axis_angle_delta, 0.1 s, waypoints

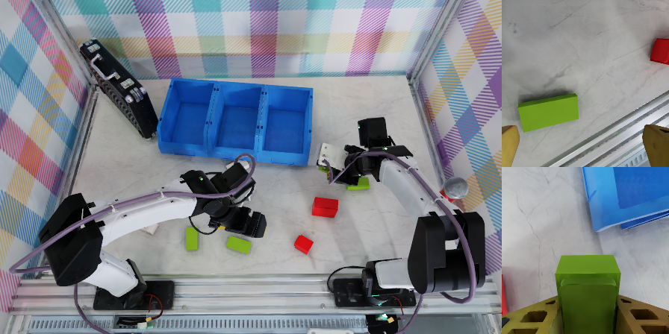R 310 -222 109, 39 38 -84, 91 -27 30, 31. L 147 23 92, -3 -35 -94, -33 -88 34, 85. Camera -165 -12 950, 50 1 -87, -1 -100 -2

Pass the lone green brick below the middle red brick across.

right position: -0.6 -5.1 -2.8; rotation: -0.71 0.59 0.38 23.9; gripper: 0.0
left position: -1.8 1.7 -4.6; rotation: 1.00 -0.09 0.04 20.0; gripper: 8.6
